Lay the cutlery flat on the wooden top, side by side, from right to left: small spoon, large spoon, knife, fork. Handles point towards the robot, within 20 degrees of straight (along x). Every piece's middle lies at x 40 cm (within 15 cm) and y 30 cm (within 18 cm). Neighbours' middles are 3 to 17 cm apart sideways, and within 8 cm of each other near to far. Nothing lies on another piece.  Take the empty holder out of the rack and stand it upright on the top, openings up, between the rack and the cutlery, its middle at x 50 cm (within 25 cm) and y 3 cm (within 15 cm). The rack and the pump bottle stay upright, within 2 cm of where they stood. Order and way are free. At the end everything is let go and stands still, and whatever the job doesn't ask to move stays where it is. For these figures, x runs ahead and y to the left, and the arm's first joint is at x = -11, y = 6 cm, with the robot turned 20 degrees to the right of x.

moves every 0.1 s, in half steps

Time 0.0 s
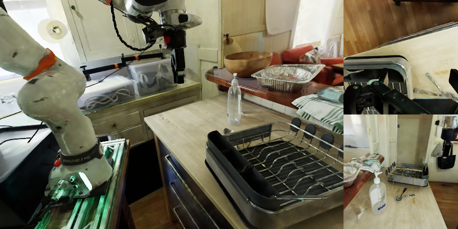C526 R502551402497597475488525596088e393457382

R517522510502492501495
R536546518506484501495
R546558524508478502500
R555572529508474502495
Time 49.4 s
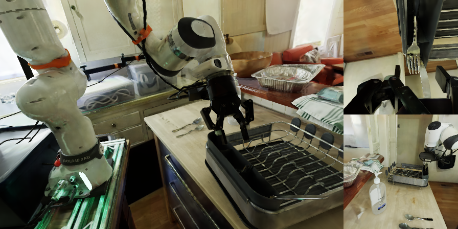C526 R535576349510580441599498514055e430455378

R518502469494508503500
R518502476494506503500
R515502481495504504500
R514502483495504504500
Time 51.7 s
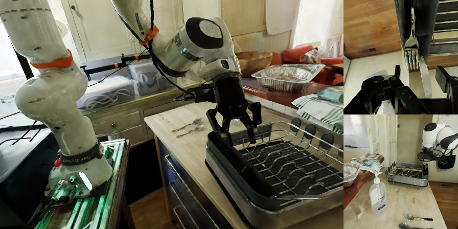C526 R537576345507579439599500511055e435456378

hold
hold
hold
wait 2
R503518486500500500495
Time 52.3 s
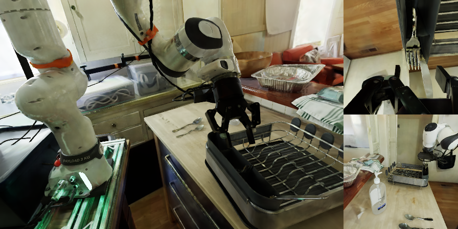C526 R536576345507579438599500511055e435456378

R504534472501500498495
R506534473
R510546471
R513550473
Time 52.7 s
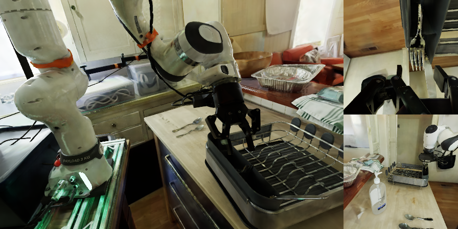C526 R536579341506578438599501512051e436456378

R515550474
R515548478
R515542481
R517538487504504498500
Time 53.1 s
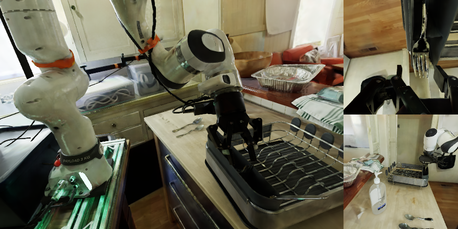C526 R535583338506578438599502512051e439457377

R517534487502504497500
R519532488503504495500
R522526490503502495500
R523526488503502495500
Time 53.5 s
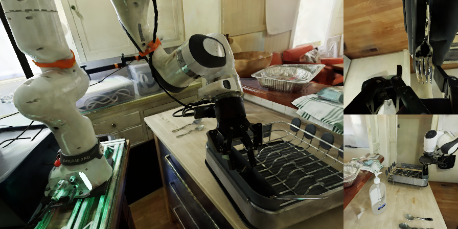C526 R535586337506579438599502512051e441458377

R523524488
R522522490
R522520494
R521518496
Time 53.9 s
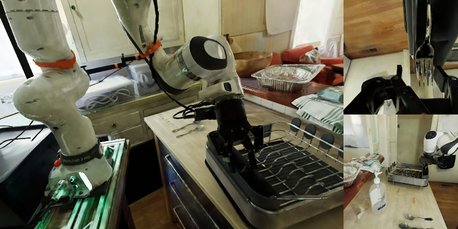C526 R535587336506579438599502512051e442458376

R523516497
R523514497
R518514497
R513510498
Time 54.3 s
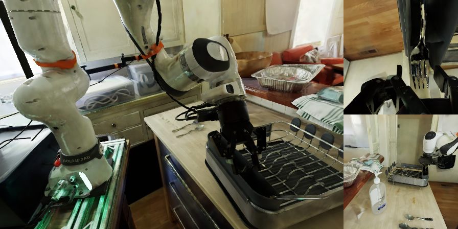C526 R537588335507579439599500511051e444459376

R507506500
hold
hold
R497496501
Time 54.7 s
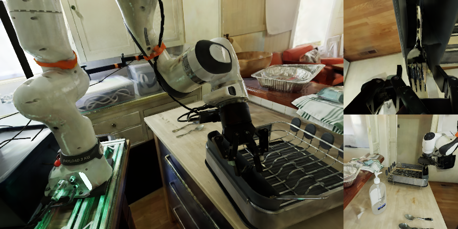C526 R538589335507579439599500511051e445459376

R496496502
R496496502
R496496502
R496496502
R496496502
R496496502
R496496502
R496496502
R495498501
R495498501
R495500501
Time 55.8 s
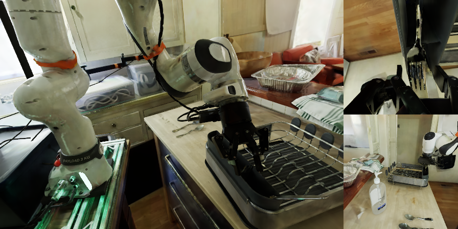C526 R538589335507579439599500511051e445459376

R495500501
hold
hold
hold
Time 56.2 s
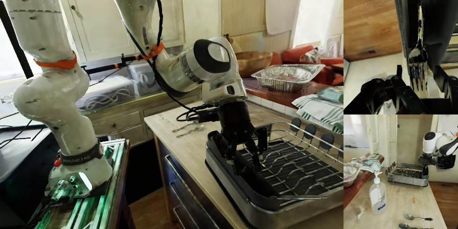C526 R538589335507579439599500511051e444459376

hold
hold
R501500498500500500460
R501500498500500500460
R501500498500500500460
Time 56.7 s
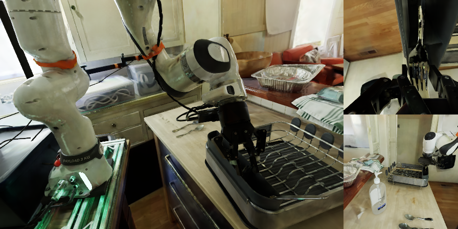C526 R538589335507579439599500511032e444459376

R501500498500500500463
R501500498500500500474
R501500498500500500474
R501500498500500500474
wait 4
R502480497
R501460494
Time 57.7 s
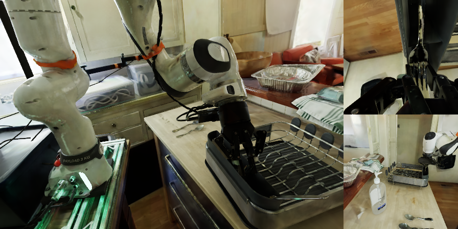C526 R538588335507579439599499511026e443458376

R503420490506500501490
R501384487512500503490
R497360485520502505490
R496350484527502506490
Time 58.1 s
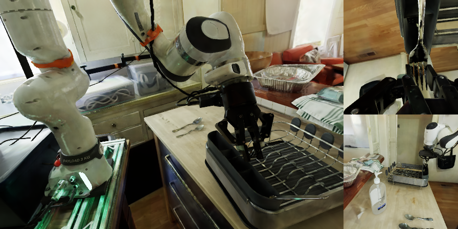C526 R539573333507583444599499511026e435456376

R493392489522500506490
R491440495514500503490
R492482502507500504490
R492506507503502506490
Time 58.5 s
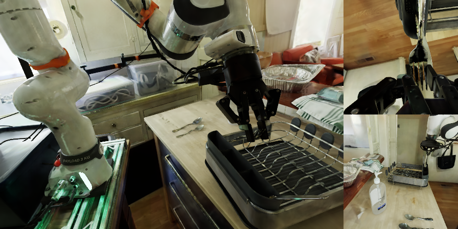C526 R539561331508586449599497512026e426454375

R492512507505502507490
R493510508503502506490
R497506505
hold
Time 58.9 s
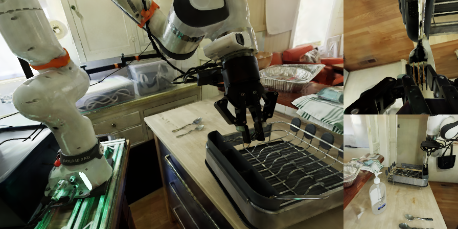C526 R538563332506587450599500511026e426454375

hold
R505498496
R506496497
R506496497
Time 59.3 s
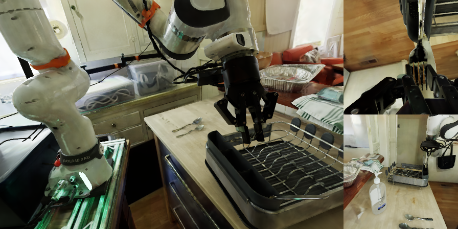C526 R538563332505587450599500511026e427454376

R505498499
hold
hold
hold
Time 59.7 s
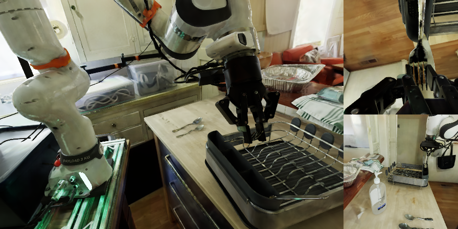C526 R538563332505587450599500511026e427454376

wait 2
R496504528504486505490
R491506555507472508490
R486510580509458512490
R482512596511452513490
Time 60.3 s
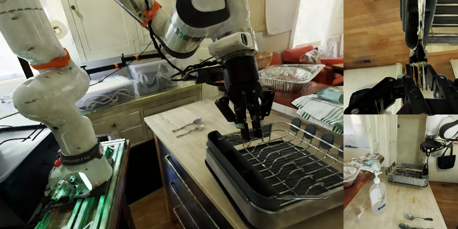C526 R539564338506588453597506524026e427454376

R477512604511448513490
R473510607512446511490
R473512607512446511490
R473512604513448510490
